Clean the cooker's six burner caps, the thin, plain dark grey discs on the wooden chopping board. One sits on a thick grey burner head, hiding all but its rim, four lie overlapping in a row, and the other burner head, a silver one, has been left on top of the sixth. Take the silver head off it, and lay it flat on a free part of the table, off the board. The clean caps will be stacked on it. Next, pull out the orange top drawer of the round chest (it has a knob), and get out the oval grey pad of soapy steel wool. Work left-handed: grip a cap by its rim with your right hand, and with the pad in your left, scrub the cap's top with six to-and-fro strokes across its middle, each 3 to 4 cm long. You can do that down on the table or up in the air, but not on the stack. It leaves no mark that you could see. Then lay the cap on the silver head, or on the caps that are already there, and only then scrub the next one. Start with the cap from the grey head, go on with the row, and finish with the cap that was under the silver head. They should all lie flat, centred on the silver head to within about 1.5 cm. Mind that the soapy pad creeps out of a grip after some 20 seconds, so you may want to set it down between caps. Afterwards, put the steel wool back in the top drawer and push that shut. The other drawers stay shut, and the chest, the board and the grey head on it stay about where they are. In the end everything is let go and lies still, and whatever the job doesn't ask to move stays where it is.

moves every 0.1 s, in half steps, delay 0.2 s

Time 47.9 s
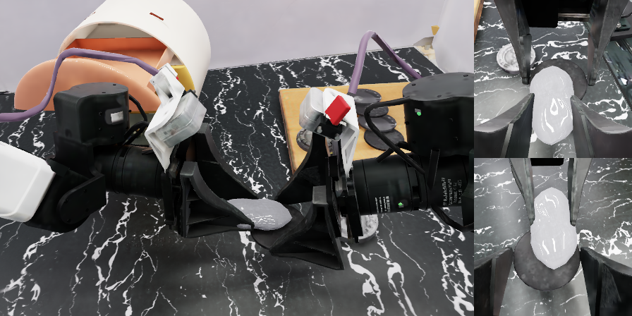C543 R507583313406530515516500599069 L503580314598511486486495401036

R498494504 L504504498
R498496502 L504506498
R498496502 L500506498
R498496502 L500506498
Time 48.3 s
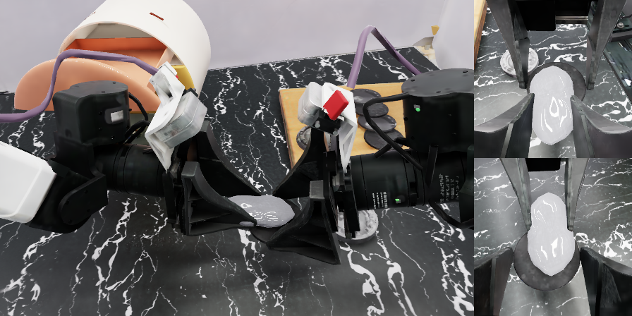C543 R507582314406529516517499599069 L503579314598510486486498401036

R498496500 L498506498
R498496500 L498506498
L498506498
L498506498
L498506498
L498504498
L498504498
L498504498
L498504498
L498504498
L498504498
L498504498
L498504498
L500504498
L500504498
L500504498
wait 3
L531500489500510500490
L562496479502520498490
L572502480502522498490
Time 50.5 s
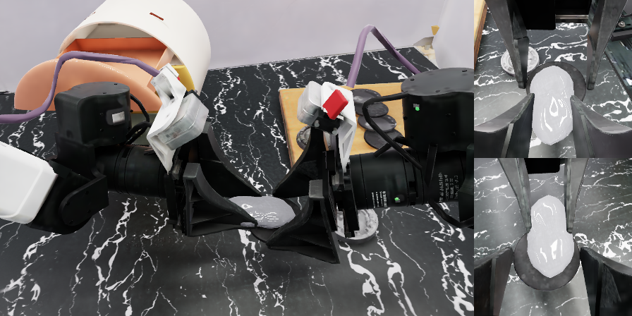C543 R507582315406529516517499599069 L504580314598511486486499401036

R496488506506500504490 L570502484502522498490
R496482506505500506490 L506498501500502500490
R494482505505500508490 L451494514498486502490
R494482503505498508490 L432486516500480500490
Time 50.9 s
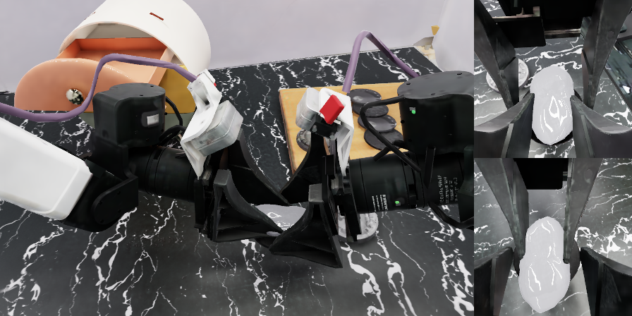C543 R508584314407532516517501598069 L512581311597511477477499403036

R496486502503498506490 L431482512500480500490
L490496503500496502490
R502508494 L549506492498512502490
R505510492492500497490 L567514492498516504490
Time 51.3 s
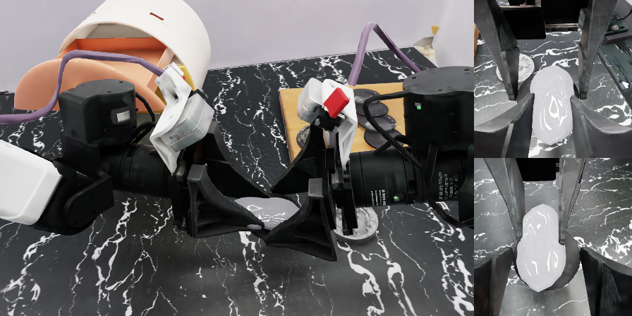C543 R506581315405527517517496599069 L505578312598509483482502402036

R502508494494500498490 L569518492496516504490
R499500494 L506512502496498504490
R496496496 L448506516496482504490
R496494496 L432494518498476502490
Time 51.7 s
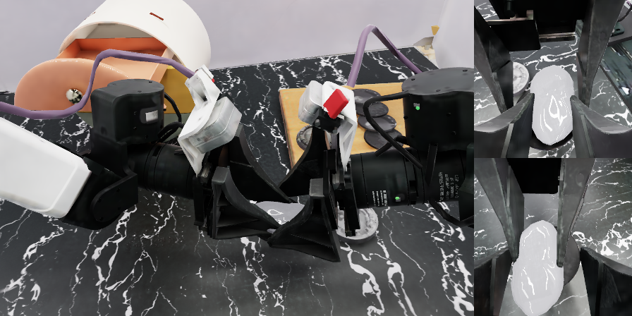C543 R507583315406530517518499598069 L512580311596510475475500403036

R498496498 L430488518498476502490
L489496513498492504490
R502506498 L548506500498510504490
R504508496 L567514496498514504490
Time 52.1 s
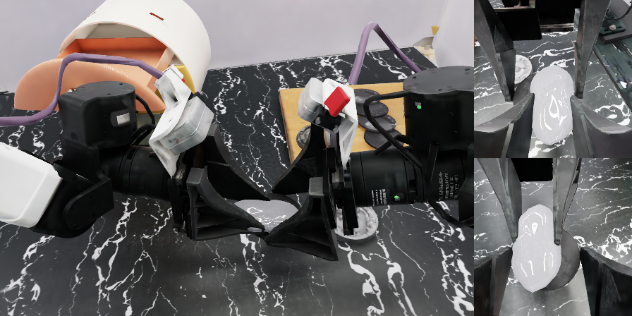C543 R506581315405527517517497599069 L505578311598509482481502402036

R502506498 L568516500498514504490
L505510508498496504490
R498492504 L450502522498480504490
R498490504 L434492525500474502490
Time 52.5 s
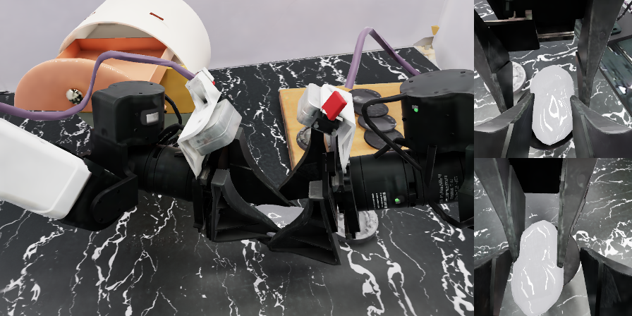C543 R507583314406530516517500599069 L512580310596510474474499403036

R500494504 L430486522500474500490
L491494513500492502490
R502504500 L548504500500508502490
R502508498 L568512498498514504490
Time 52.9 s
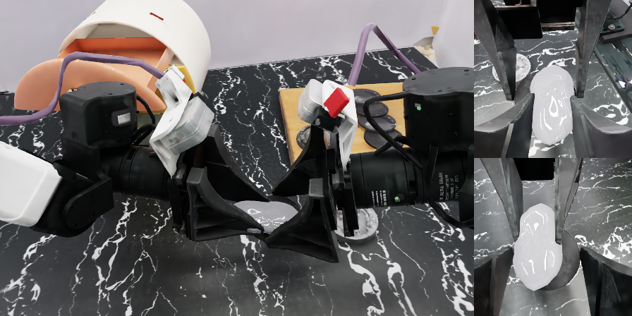C543 R507581315405528517517498599069 L505578311598510481481501402036

R502504498 L570514500498514504490
L507510511498496504490
R498494502 L450504520496480504490
R498494502 L432494522498474502490
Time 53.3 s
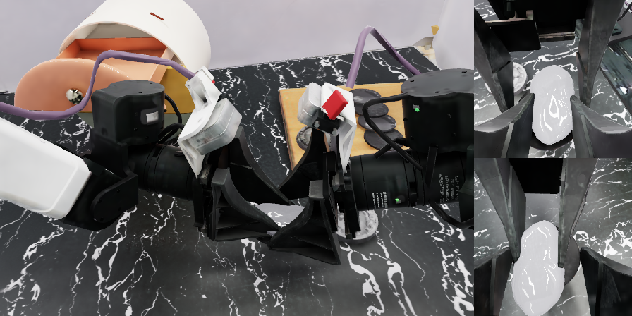C543 R507583315406530517518500598069 L512580310596510475474500403036

R498496502 L430488520500474502490
L489496513498492502490
R502506500 L548504500498510504490
R504508498 L567512496498514504490
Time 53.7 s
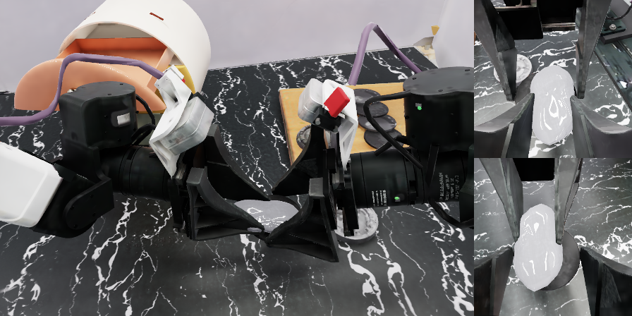C543 R507581315405527517517498598069 L505578311598509482481502402036

R502506498 L568516498498514504490
L505510506496496504490
R498496500 L450504520496480504490
R496494502 L434494525498474502490
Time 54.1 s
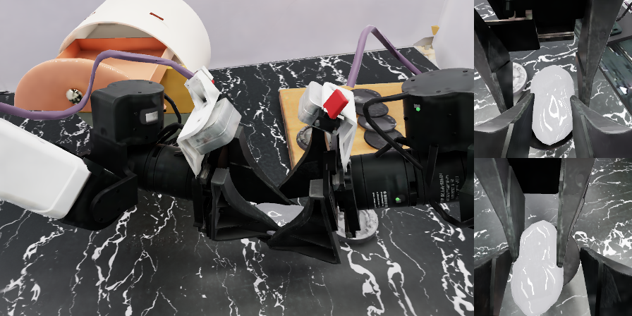C543 R507583315406530517518500598069 L512580310596510475474500403036

R498496502 L430486522500474502490
L491496513498490502490
R502506498 L548504500498508504490
R502508496 L567514496498514504490
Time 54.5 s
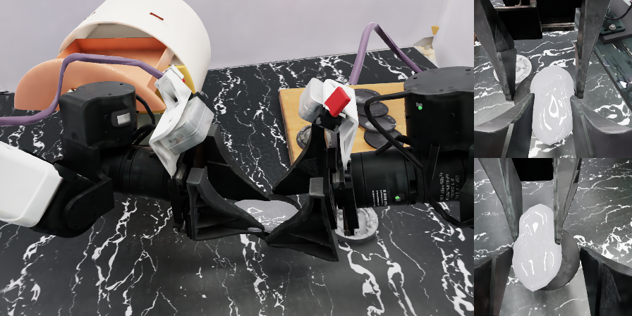C543 R507581315405527517517498598069 L505578311598509481481502402036

R502506498 L568516500498514504490
L505510510496496504490
R498496502 L450504522496480504490
R498494502 L436498523496476504490
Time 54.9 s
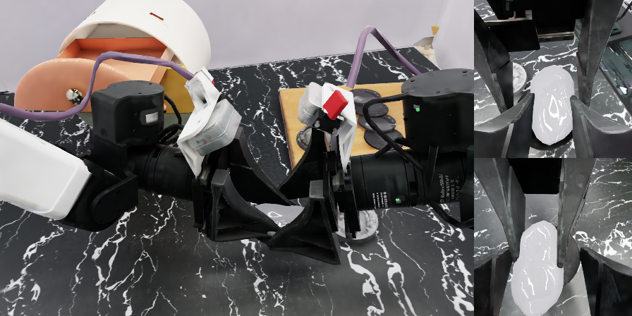C543 R507583315406530517518500598069 L512580310596510475474500403036

R498496502 L438496521496476504490
L460504519496482506490
R502506498 L481508512494488505490
R502508498 L487508511496490506490
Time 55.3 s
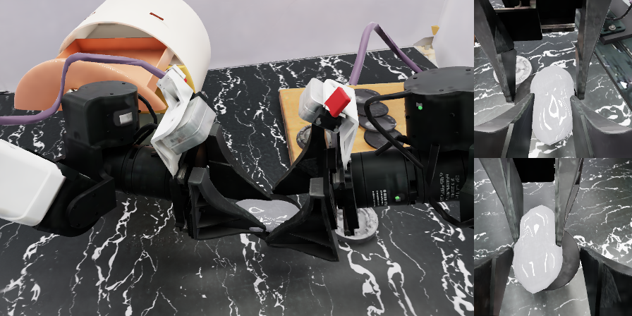C543 R507581315405527517517498598069 L506578311598509481480502402036

R502508498 L489506511496490504490
R502508498 L489504509496492504490
R502506498 L489504509496492504490
R502506498 L489504509496492504490
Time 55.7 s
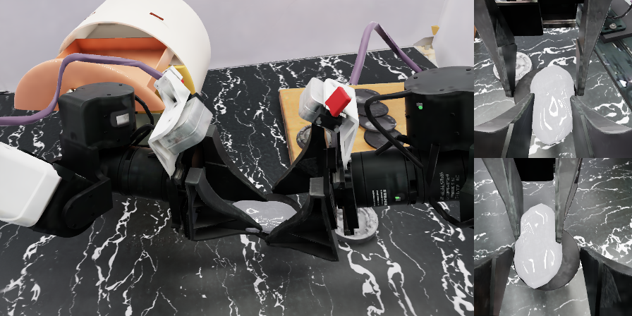C543 R507581315405527517517498598069 L505579312598510482481501402036

R502506498 L489504509496492504490
R502514498 L489492509498492504490
R502522498 L491478509498492504490
R502532498 L487470511498492502490
R502540500 L487466513
R525542508 L476470520504490496490
R549540514494506496490 L466474527506486495490
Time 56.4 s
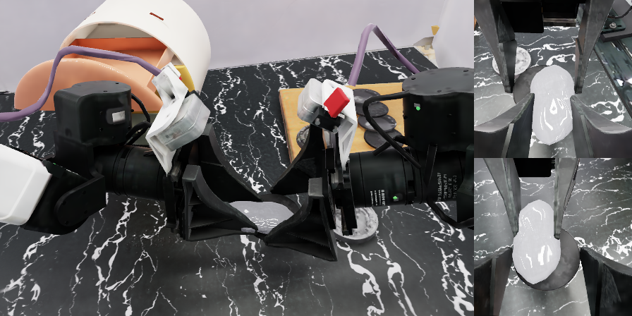C543 R506581315405526517516497599069 L503579312598512484484496401036

R584540525493510493490 L461496529511484493490
R608542533495512494490 L461520529511484491490
R620540532495510494490 L478554520513490491490
R621546522491504493490 L494580520515494491490
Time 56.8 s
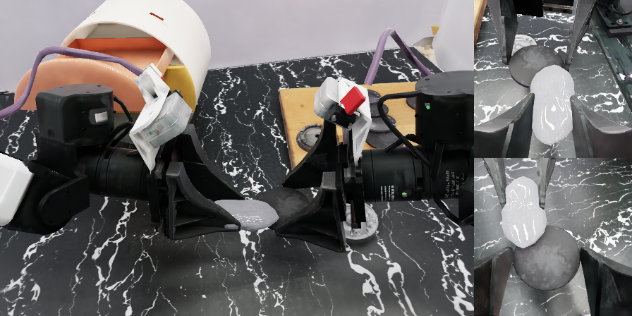C543 R512583321406525522522496598069 L498581314599513491492492401036

R604566501481498492490 L508568523523498488490
R585572489474494494490 L512546529531500485490
R550576478474492496490 L515518535536500483490
R527580470474490498490 L515506537538500483490
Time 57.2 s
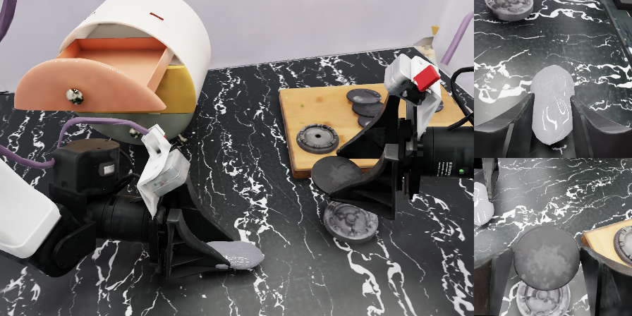C543 R532583332409523534533489594069 L494601312598516493496482402036

R507584462476490498490 L513498535529498486490
R503584462478492500490 L509496533521494492490
R501580462480494500490 L507494533514492497539
R501578460482496500490 L507494533510490499539
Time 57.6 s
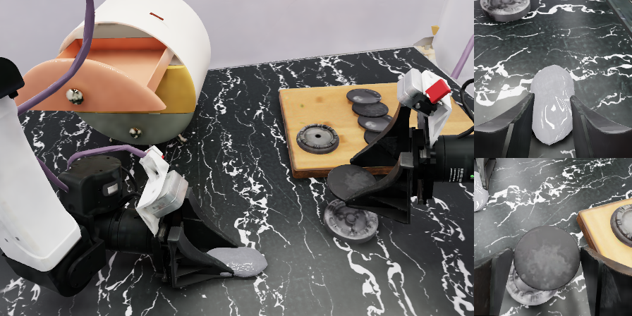C543 R536589334409525532530491595069 L495604312599510490490493401036

R501562462482496500490 L505494533508490499533
R501546464484496501490 L505496531508490499500
R501534464484496501490 L510496529508492499500
R501532460480498500490 L512496527506492499500
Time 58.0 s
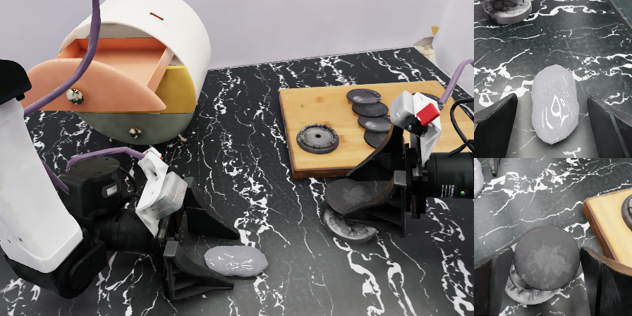C543 R536596334408525531530492595069 L495604312599509490491495401073

R502536458476498500490 L510496521504494498500
R502538456476498500490 L509496515
R501536460476498500490 L505494512
R501530468478498500490 L505494510
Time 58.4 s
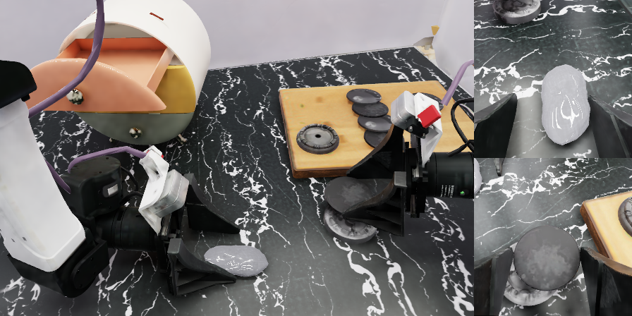C543 R536596334408525531529490595069 L496604315599509494494498400074

R500522478484500501490 L505494510
R501512488490500501490 L505494510
R501506492 L505494508
L503496506
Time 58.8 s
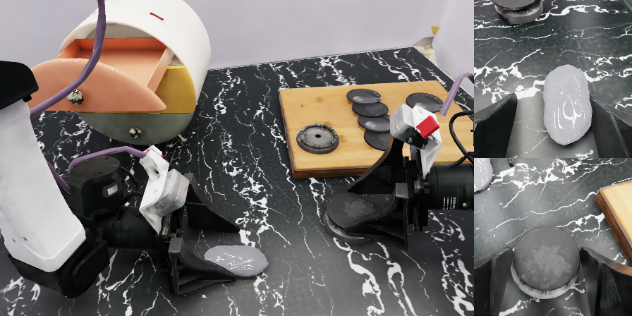C543 R536600330408527528528497596069 L496604315599509495495498400074

L502496502
R498496502 L502496500
R500496502 L502496498
R500498502 L502496498
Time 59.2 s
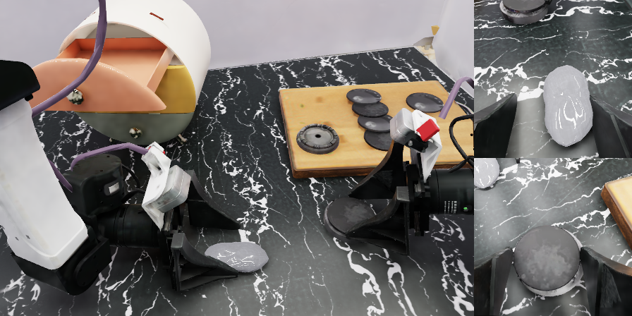C543 R537600329408527528528499596069 L496604317599509496496497400074

R500498502 L502496498
R500498504
hold
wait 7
R500500502 L499498492502504498500
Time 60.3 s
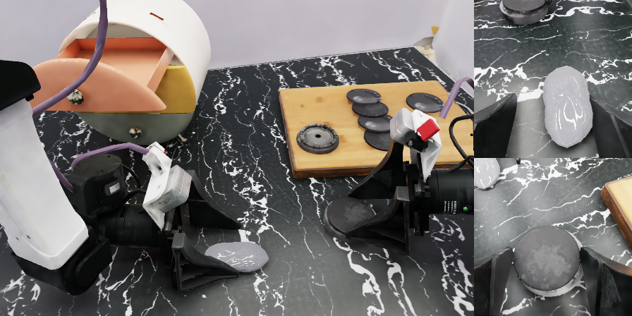C543 R536600329408527528528499596069 L496604317599509496496497400074

R500502502 L497498484502508498500
R500502502500500498520 L496498478502510498500
R500500500500500498520 L496498472502512498500
R500500500500500498518 L496498472502512500500
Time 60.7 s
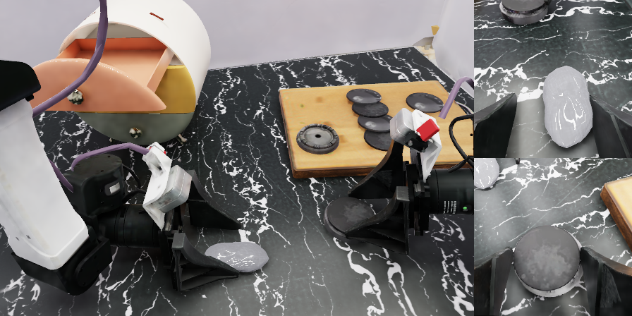C543 R536600329408527528528499596070 L496604316599509496496497400074

L496500476502510500500
R500476500 L494500477502508500500
R500452500 L494498479500508500500
R508428523500510498500 L494498479500506500500
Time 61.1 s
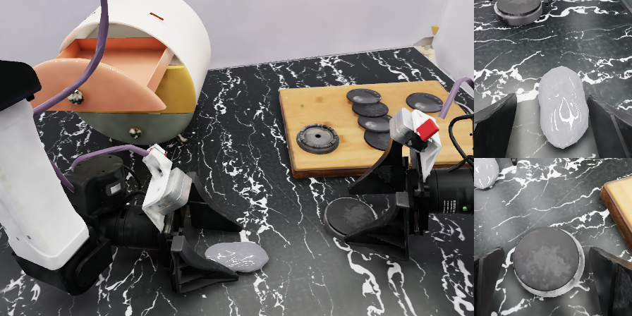C543 R536600329408527528528499596088 L496604315599509493493498400074

R515422539496520498500 L494498481500506500500
R533460581484544497500 L495498484
R550494619476568496500 L497498488
R563518654474586496500 L499498494
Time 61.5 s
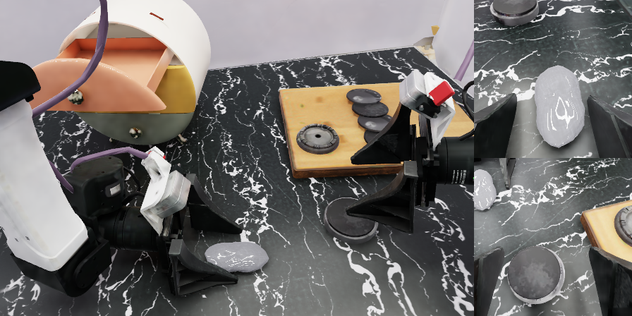C543 R537587334408524531530492595088 L496604314599509492492498400074

R572518675480594494500
R576504691491600493500
R580492697497602492500
R578492693499602492500
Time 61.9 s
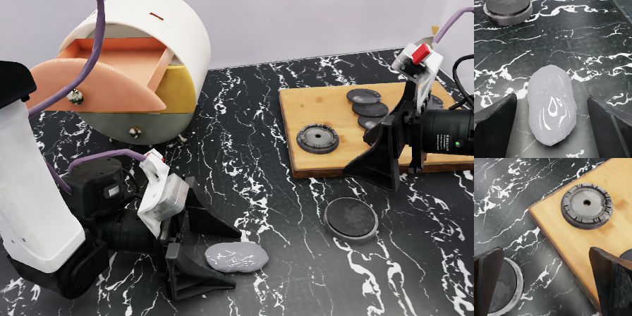C543 R544589353423532555559502581088 L496604313599509490490498401074

R581496687497602494500
R587498684497604494500
R590500676497604494500
R582516641495592494500
